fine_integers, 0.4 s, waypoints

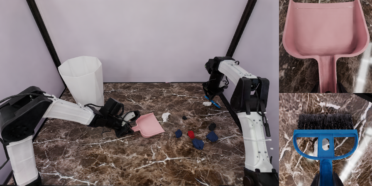R 490 -412 79, 4 -10 -99, -92 -38 0, 17. L 291 56 35, 23 -60 -77, -93 -38 2, 23. Camera -158 -3 676, 76 1 -65, 1 -100 -1
49036,-41247,7877,25594,-17113,1315,1746,29073,5615,3516,21898,-14597,7752,2261

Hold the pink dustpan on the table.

48928,-41093,7968,25580,-17145,1242,228,29445,5461,3900,21895,-14536,8100,1226
